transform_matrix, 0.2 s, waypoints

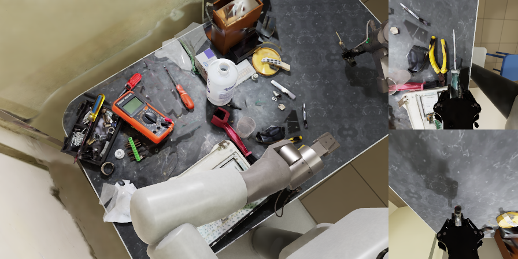R 424 -487 69, 25 -15 -96, 23 97 -10, 16. L 212 -61 76, -10 -11 -99, -99 -5 11, 30. Camera 261 194 985, 23 -13 -97, -53 -85 -1
right matrix: -0.942 0.229 0.246 0.424 0.196 0.969 -0.153 -0.487 -0.273 -0.096 -0.957 0.069; gripper: 0.016
left matrix: 0.066 -0.993 -0.098 0.212 -0.992 -0.055 -0.114 -0.061 0.107 0.105 -0.989 0.076; gripper: 0.030

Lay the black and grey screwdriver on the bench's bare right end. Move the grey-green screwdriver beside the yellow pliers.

right matrix: -0.960 0.079 0.267 0.435 0.048 0.992 -0.120 -0.526 -0.274 -0.103 -0.956 0.067; gripper: 0.000
left matrix: 0.030 -0.995 -0.095 0.202 -0.994 -0.019 -0.110 -0.090 0.108 0.098 -0.989 0.072; gripper: 0.011
